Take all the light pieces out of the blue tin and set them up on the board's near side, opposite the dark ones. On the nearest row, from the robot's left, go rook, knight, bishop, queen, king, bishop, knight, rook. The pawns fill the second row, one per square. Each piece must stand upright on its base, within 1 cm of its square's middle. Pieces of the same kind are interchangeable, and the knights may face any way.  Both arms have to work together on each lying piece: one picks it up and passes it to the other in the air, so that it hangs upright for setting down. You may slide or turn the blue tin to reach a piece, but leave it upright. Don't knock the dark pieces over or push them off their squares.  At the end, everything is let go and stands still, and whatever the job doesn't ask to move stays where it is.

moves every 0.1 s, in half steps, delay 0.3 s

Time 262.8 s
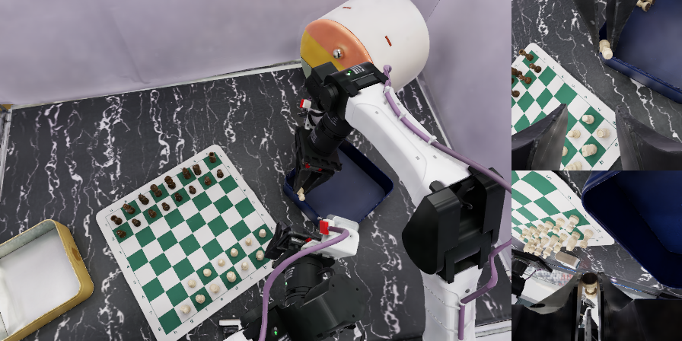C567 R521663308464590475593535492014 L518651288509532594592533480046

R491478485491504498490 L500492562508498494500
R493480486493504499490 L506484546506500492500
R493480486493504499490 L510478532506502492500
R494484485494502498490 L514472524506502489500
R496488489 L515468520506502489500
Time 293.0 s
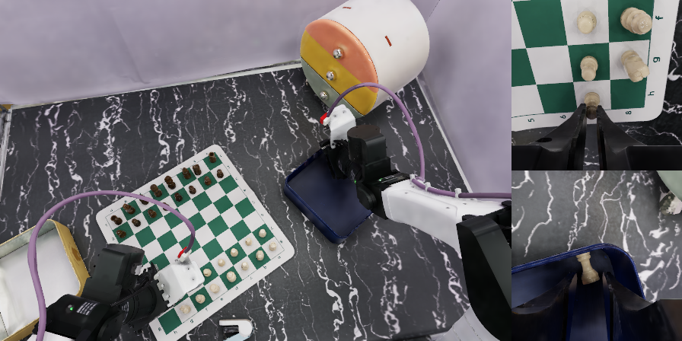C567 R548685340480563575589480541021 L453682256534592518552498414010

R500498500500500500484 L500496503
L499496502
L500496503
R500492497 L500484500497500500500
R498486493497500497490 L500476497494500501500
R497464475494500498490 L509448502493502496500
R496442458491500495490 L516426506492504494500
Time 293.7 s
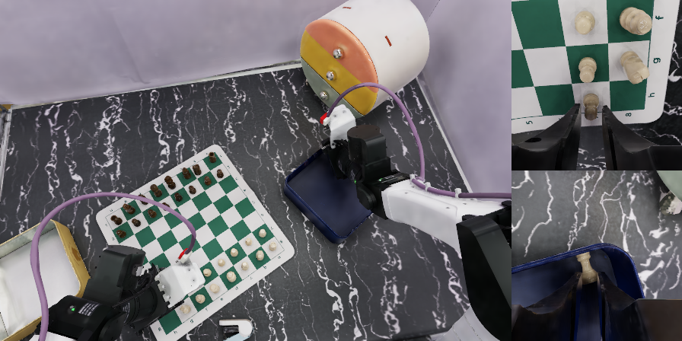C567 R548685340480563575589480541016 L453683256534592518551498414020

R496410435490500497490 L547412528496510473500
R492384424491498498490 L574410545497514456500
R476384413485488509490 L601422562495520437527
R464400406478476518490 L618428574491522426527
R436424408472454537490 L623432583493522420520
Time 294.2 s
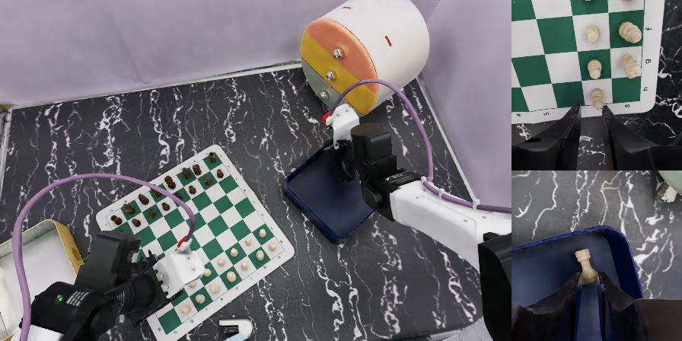C567 R549678335481566572589480542016 L456672261539590517549496413020

R411440406468434554490 L624426589498522418500
R404454403468424567490 L624420594503520417500
R409456402470422571490 L623412599504518416500
R412450402478422575490 L621408602506518414500
R413448398484420580490 L622402600507518415500
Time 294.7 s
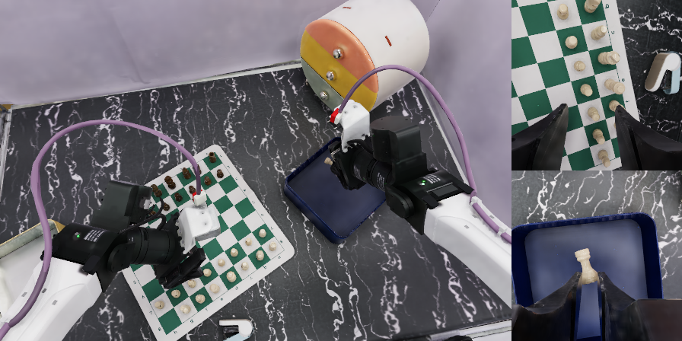C567 R541661321457568560581499559016 L476662276572569507532475409045

R424458407490428575490 L618400605512514419500
R437470420496438571490 L617394609517508423500
R455492438494458552490 L609422579514510439500
R471508450489472535490 L599448553509512451500
R484508466491484521490 L591474528507508467500
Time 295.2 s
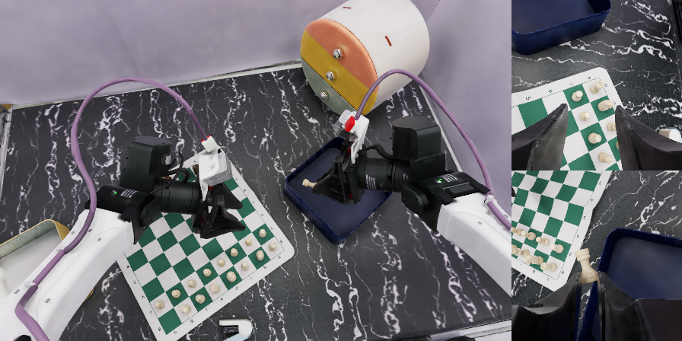C567 R528656308415546527546535582016 L496654296595531503514466407045

R491502477494488513490 L581490512505502481500
R494500482495492509490 L564488501506500489500
R497502485495492506490 L551490501505498494500
R497506485493494505490 L533492507504496495500
R497506485493494505490 L522496511503496497500
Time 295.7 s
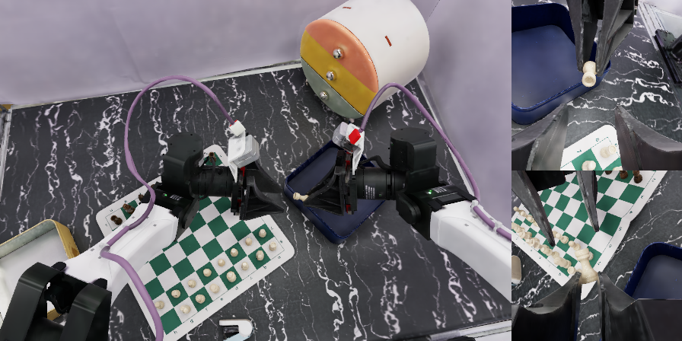C567 R524656302406532516529543585016 L514654302599510498502464407045

R499506486492496504490 L510494516501494498500
R500506490493498502490 L506488518504494498500
R499504494 L504484517504494498500
L504486517504494498500
L503486515504494498500
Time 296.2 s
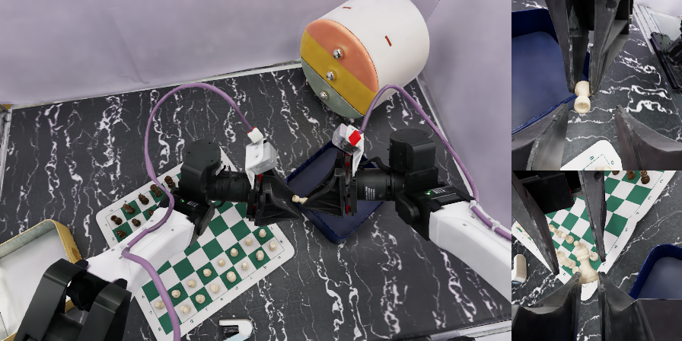C567 R524656300405529512525546585016 L520655300599509495499464407045

L503486515504494498500
L503488513
L502492510
L501496506
hold
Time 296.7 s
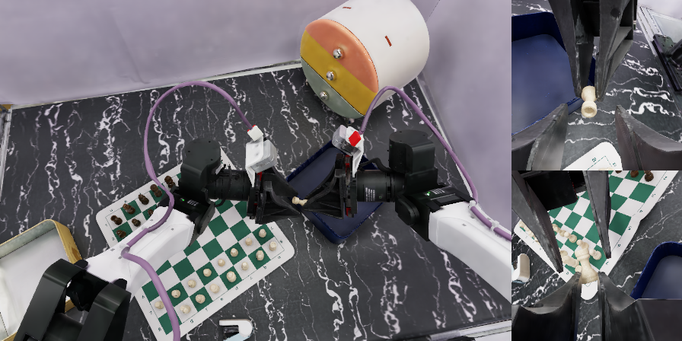C567 R524656300405529512525547585016 L520654301600509497500465406045

hold
hold
hold
L501500498500502500460
L501502498500502500460
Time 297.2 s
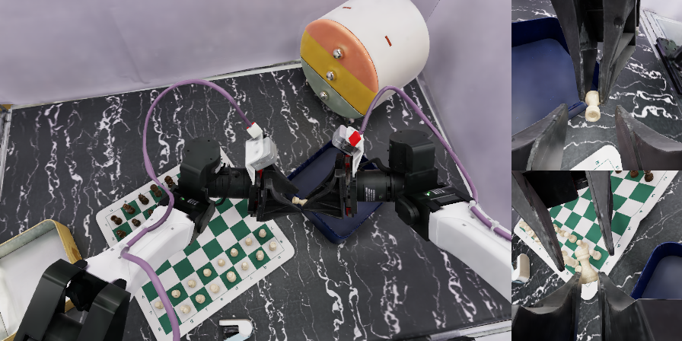C567 R524656300405529512525547585016 L520653302600508498501466406045

L501502498500502500465
L498502499499500502489
L498502499499500502489
L498502499499500502489
R500500500500500500517
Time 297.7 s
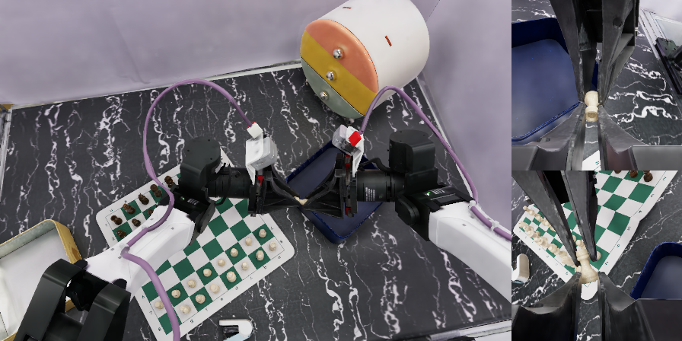C567 R524656300405529512525547585016 L520653302600508498501466406012

R500500500500500500517
R500500500500500500516
hold
hold
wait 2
R507498498498500499500 L490492500
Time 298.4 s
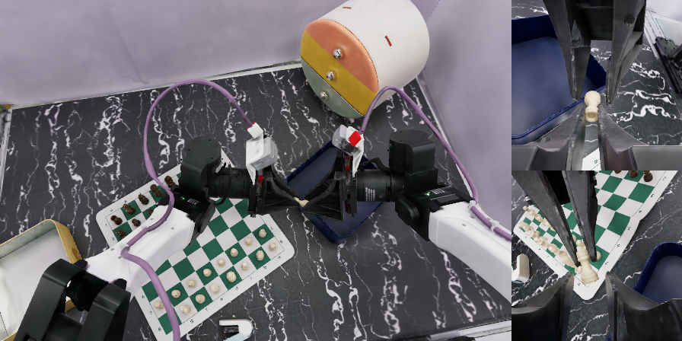C567 R524656300405529512525547585032 L520654301600509498501465406012

R515498494498498496500 L479488501500502500490
R543502489493504484500 L449496484497502510490
R565502486490508471500 L419502470496502520490
R594496499491524451500 L385514426498504540490
R609488509494538435500 L363520383500506557490
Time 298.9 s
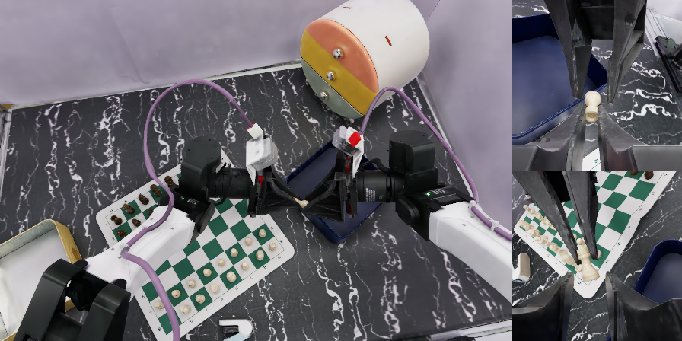C567 R524657299406531512526548584032 L520655301599510498502465406012

R619482522506548427500 L360528359501504568490
R625482533515552425500 L357542352502500577490
R630480537520556426540 L355554355499496580490
R633478539521560430540 L354554365501494578490
R621472535522556438540 L355552371499490577490
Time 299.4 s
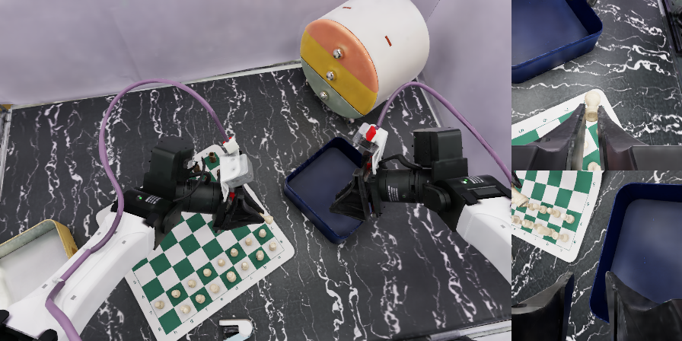C567 R540658301421556525553541574032 L501654291594534500511470405012

R610466530523554447522 L357548372499488577490
R577468519519540464518 L360544377503486575490
R554472510516526477507 L362542384506486575490
R532480503510516488500 L383548394505490563490
R520486501506510492500 L402556399502492551490
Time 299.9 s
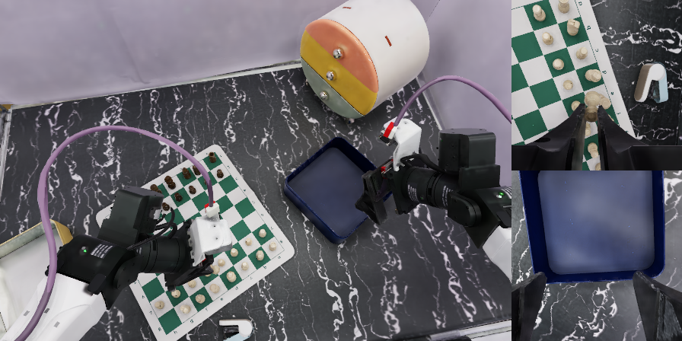C567 R559656306456574551582509557088 L478660269570571507527483405012

R514490501504508495500 L437570428501496534490
R512488502504506495500 L461578455502496520490
R512488502505506497500 L479570472498498512490
R510488500504504498500 L487560481498498506490
R507490501 L495534491
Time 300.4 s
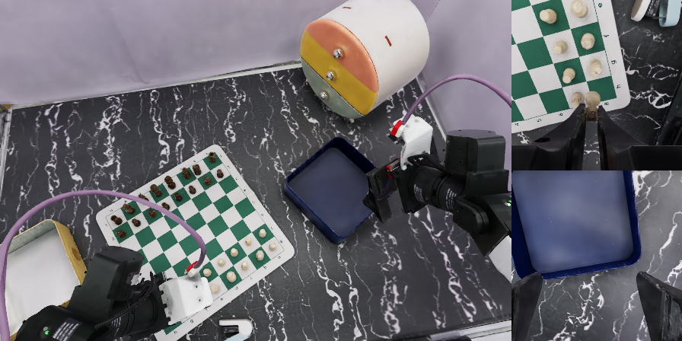C567 R563654307465575556586502551092 L461667252544589515535498406012

R504494501 L498522493
L499514494
L499514492
L498514490
L499516489
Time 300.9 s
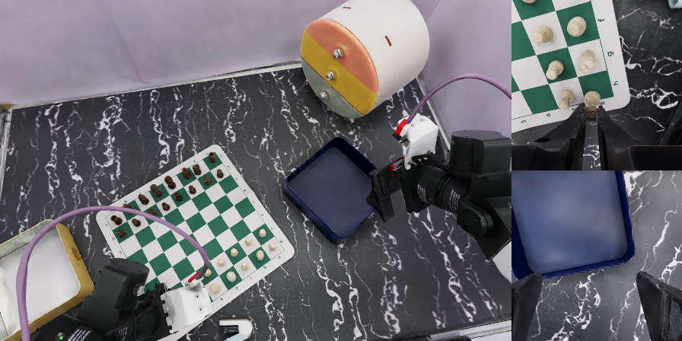C567 R564653307467574559587500549092 L458674249541590514535499406012

L498512490
L499508494
hold
hold
hold
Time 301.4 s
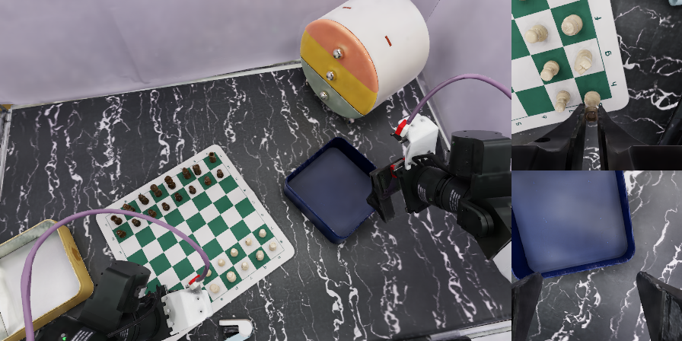C567 R564653307467574558587500549092 L458676248540591513535498406012

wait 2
L500496500500498497490
L500496500501498496490
L501496498
L503496497
L503504503501500496490
L505510507
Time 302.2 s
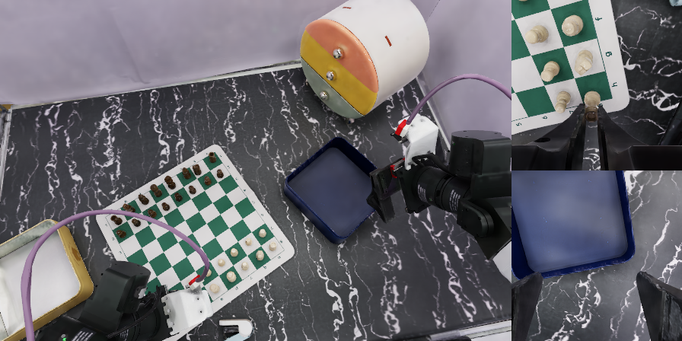C567 R564653307467574558587500549092 L458676248540590514535499406012

L503518503
L503522497498500496490
L503520497
L504512498
L505504504
